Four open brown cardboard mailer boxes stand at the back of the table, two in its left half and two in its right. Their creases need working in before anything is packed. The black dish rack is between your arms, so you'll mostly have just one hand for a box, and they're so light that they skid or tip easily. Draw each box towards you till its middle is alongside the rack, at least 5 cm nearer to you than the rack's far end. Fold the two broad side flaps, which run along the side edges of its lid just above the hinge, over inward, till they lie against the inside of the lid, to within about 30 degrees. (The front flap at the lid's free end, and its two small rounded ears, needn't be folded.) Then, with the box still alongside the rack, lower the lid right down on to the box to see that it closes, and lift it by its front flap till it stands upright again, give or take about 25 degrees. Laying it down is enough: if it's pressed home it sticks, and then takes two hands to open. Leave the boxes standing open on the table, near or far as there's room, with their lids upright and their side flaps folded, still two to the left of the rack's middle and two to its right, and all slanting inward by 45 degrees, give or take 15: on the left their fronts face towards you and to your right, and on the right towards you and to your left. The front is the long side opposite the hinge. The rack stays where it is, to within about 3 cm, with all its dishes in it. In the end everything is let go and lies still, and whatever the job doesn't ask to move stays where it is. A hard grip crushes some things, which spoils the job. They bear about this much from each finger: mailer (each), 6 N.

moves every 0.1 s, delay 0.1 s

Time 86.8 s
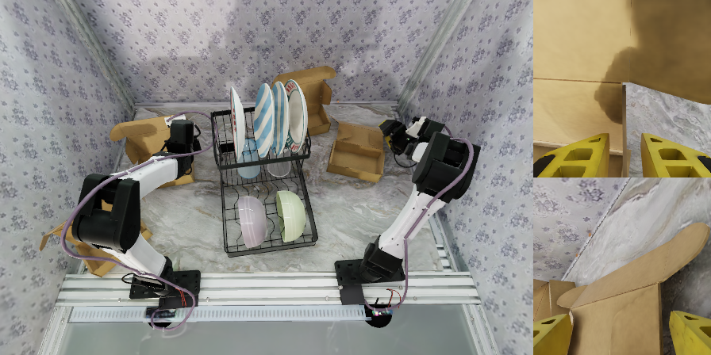C560 R611694415472548583558578474061 L428679395472555579595504531017

R500503500
hold
hold
hold
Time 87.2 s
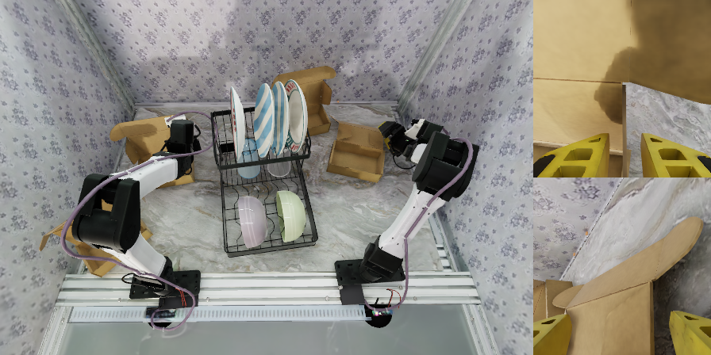C560 R612694415472547583557578475061 L428679395472555579595504531017

hold
hold
L500501499500500500495
L500501499500500500495
L500501499500500500495
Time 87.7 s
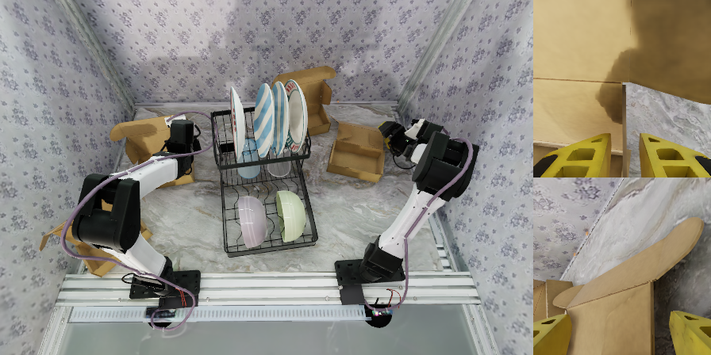C560 R612694415472547583557578475061 L428679395472555579595504531013

L500501499500500500495
L499501499500500500495
L499501499500500500495
hold
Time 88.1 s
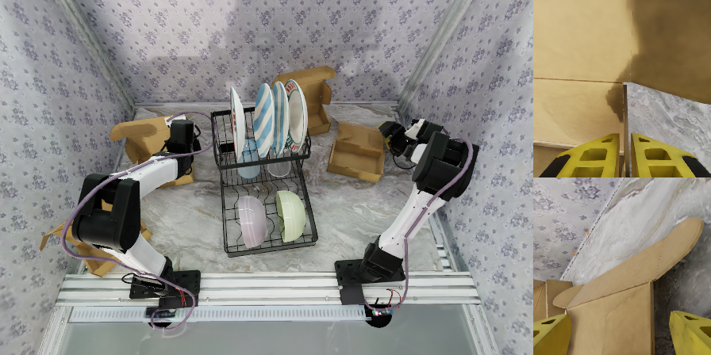C560 R611694415472547583557578475061 L428679395472555579595504531002

hold
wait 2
R496500501499499504500 L500493501508500500509
R492499503499498509500 L501486503515499500500
R491500505498498513500 L501485501518499501500
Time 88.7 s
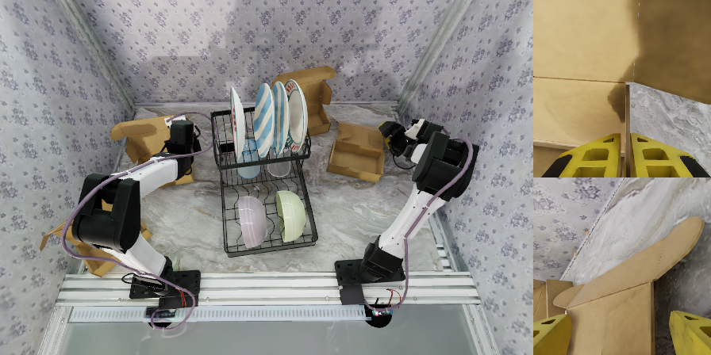C560 R611694415470547583556579475061 L427679396472552581595502531002

R491500507498498515500 L501484498518499502500
R492497509499499515500 L501483496518499502500
R493492512500499514500 L501482495518499502500
R494489513501499513500 L501481494518500502500
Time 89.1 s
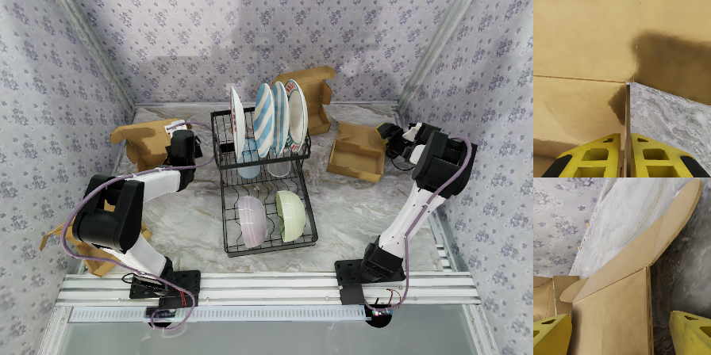C560 R608697415463546581543585471061 L428679394471540587595500532002

R495488515502499512500 L501480494519499502500
R496485514506497505500 L502481495519499502500
R498482514510496497500 L502481496519499502500
R497479512514493491500 L502483496519499502500
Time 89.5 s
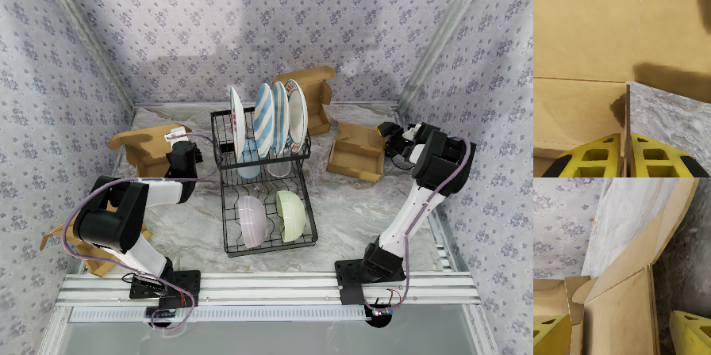C560 R607697416459543581535589471061 L428678391470528591595498532002

R497476511516491486500 L502484496519500502500
R495474509519489482500 L503496494513500504500
R495472506521488479500 L503507492508501505500
R494468504524488478500 L502505494505501505500
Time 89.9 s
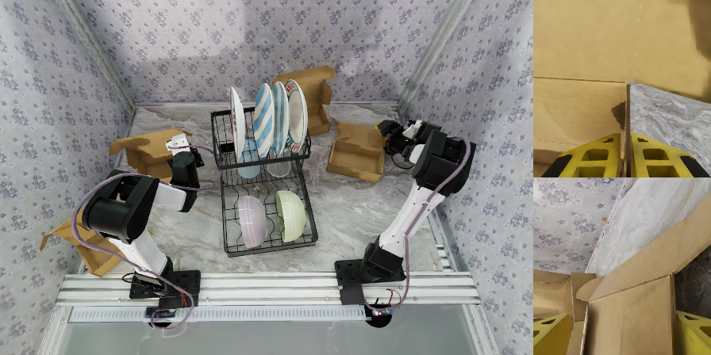C560 R607694417458538582544588482061 L428680389470518594595497532002

R493466501526488477500 L501500497504500503500
R493462498527488477500 L500498498502500502540
R494458496529488477500 L500498498501500502540
R496454494529489477500 L500499498501500502540
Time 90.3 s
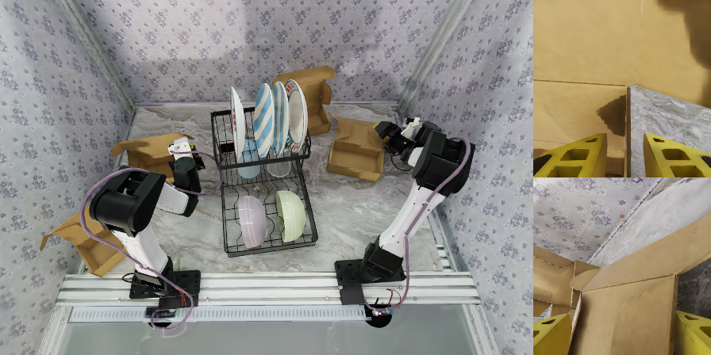C560 R605691416454530584559581503061 L429681389470514594595498531041

R496452493530489477500 L500499499500500502539
R495451491529490477500 L504499500500507502530
R493453490529491477500 L508499500499515502511
R492456487528492477500 L506500499499518502500
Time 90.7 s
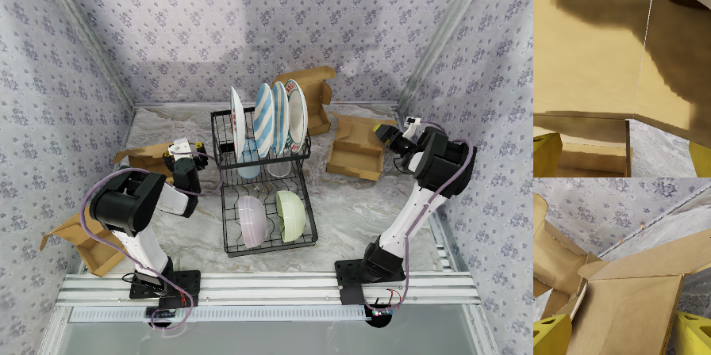C560 R604687413451521585567571521061 L429681388471514595596500529079

R492458486527492478500 L502497499499519503500
R493462485526493478500 L501492499501519502500
R493464485525493477500 L502487499502519502500
R493467484524493477500 L503484499502519502500
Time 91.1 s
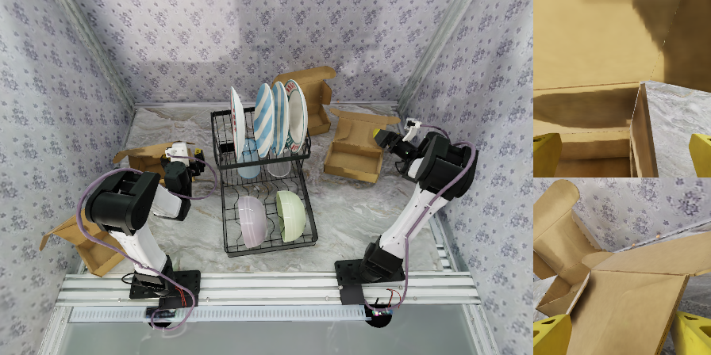C560 R602683407448513585575554538061 L427685387485520597599504515079

R492468483523493476500 L504484499502519502500
R493470483523494476500 L504487497501520503500
R492473483522494477500 L503493496499520503500
R493476485521494478500 L496494495499516504500
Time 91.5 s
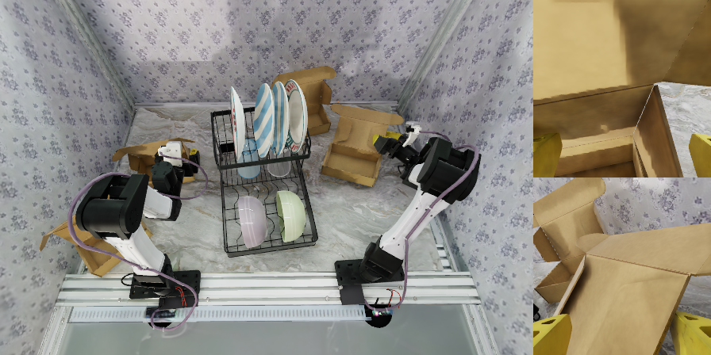C560 R601680402446509583580535549061 L425682387498518598600507501079

R493480485519495480500 L490493496499511504500
R494481486518495481500 L495495496499508503500
R494482487517495482500 L500496497499507502500
R495483489515496483500 L505497497499506501500
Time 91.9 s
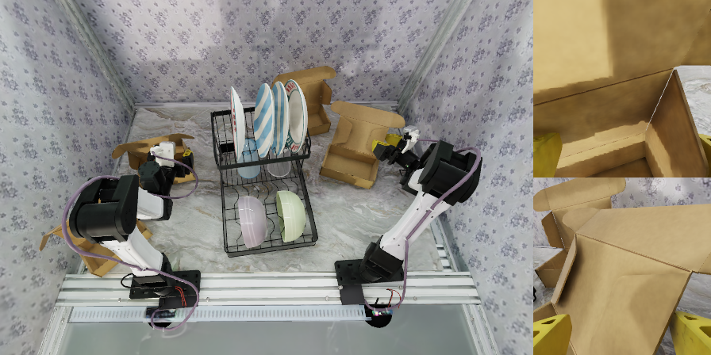C560 R599681397443506582581519555061 L421681386503517598599510495079

R495484491513497485500 L504497498499505500500
R496485492512497486500 L503498498499504499500
R496486493512497487500 L502498498499503499500
R496487493511498488500 L501497498
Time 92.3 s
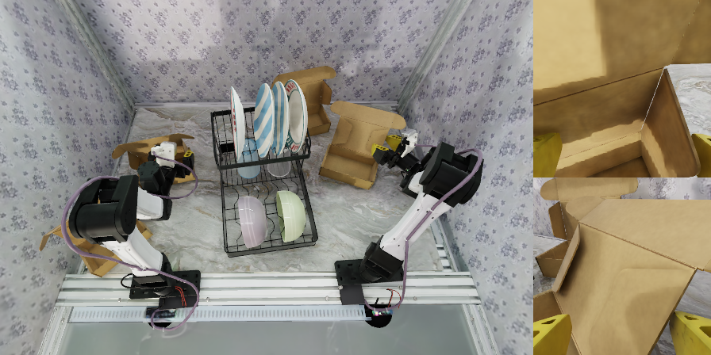C560 R599681394442506581581507558061 L422681386506518598599511492079

R497488493510498488500 L501498499
R497488495509498490500
R498486497507499492500
R498486499506499494500
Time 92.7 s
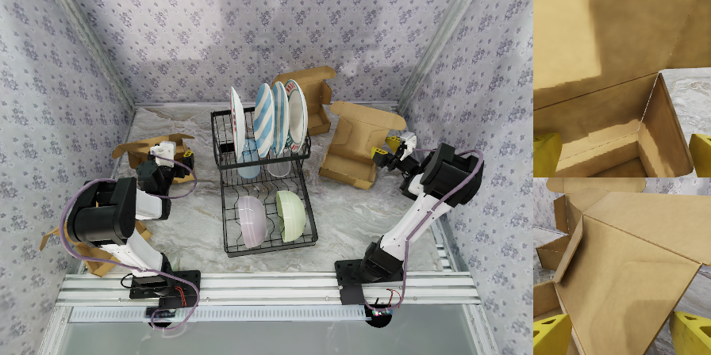C560 R598681393441505581581500559061 L422680386507518598599510491079

R499486499505499495500
R499486500505499496500
R499486500505499496500
R499487500504500496500
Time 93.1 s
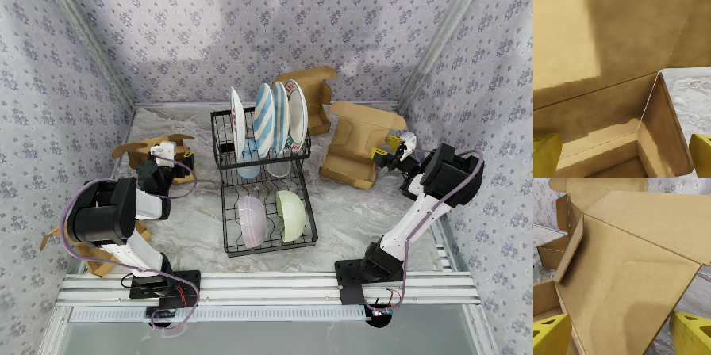C560 R598680392441505581581498559061 L422680386507518598599510491079

R500490500503500497500
R500495500
hold
R500504500
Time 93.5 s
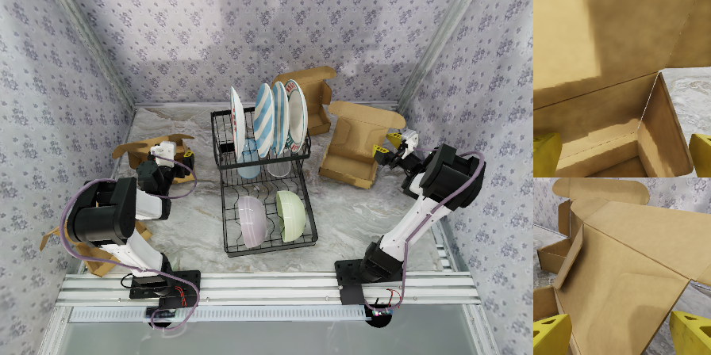C560 R598677392441504581580492559061 L422680386507518598599510491079

R500504500
R500503500
R500503501
R500503500
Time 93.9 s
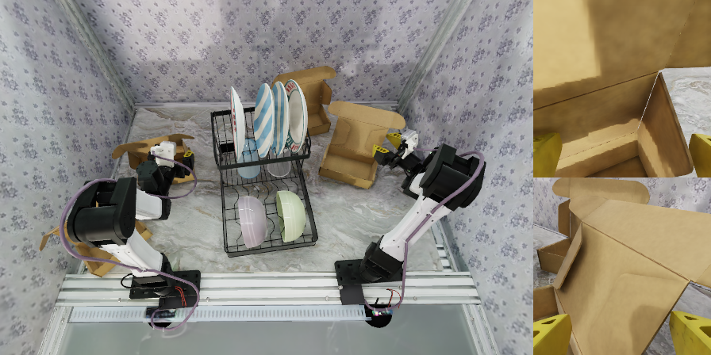C560 R598677392441504581580492559061 L422680386507518598599510491079

R500503500
R500503500
R500503500
R500503500
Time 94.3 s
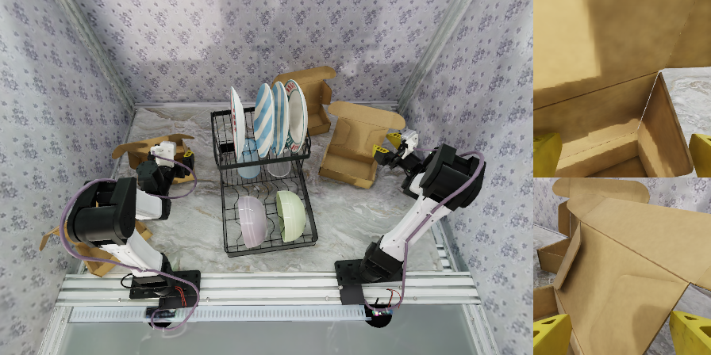C560 R598677392441504581580492559061 L422680386507518598599510491079

R500503500
R500503500
R500502504495501507500 L497499500500497500500
R499501507490502513500 L494499501500495500500
R498499510487502518500 L494498500501495500500
R499497512485503520500 L495497500502497500500
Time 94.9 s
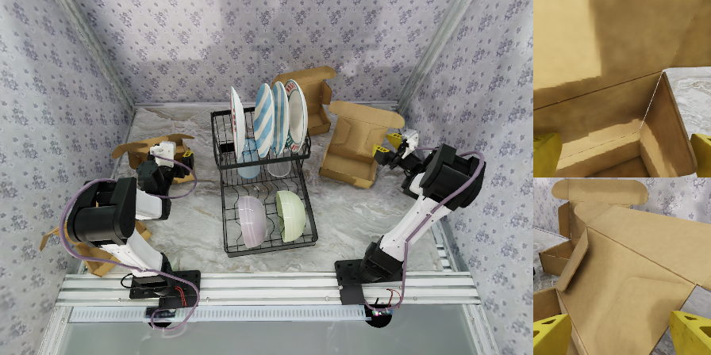C560 R598677392441504581581502559061 L421680386505518598599511493079

R498496514487503518500 L493497498503499500500
R498495516489504514500 L489497497504500499500
R499493518492505511500 L484497496504498499500
R500492518493505510500 L485498497505498500500
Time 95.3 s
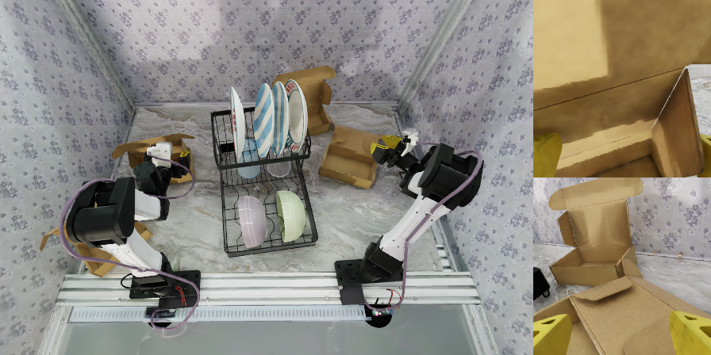C560 R596678394441506580579522557061 L418680385502518598599511496079

R499490517495504509500 L485497497505497500500
R498488517496503508500 L483497497506495500500
R499488515498503505500 L482495497507490499500
R500489513500502502500 L482495497508486498500
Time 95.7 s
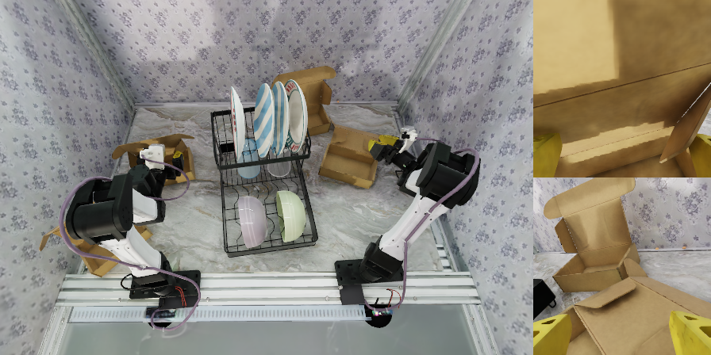C560 R594679396442507581578535553061 L411681384496515599599511503079

R503489510 L482496497508482497500
R503488510502502499500 L482498498508479496500
R503488510503502499500 L487499497506479494500
R503487510503502499500 L490500497505478493500
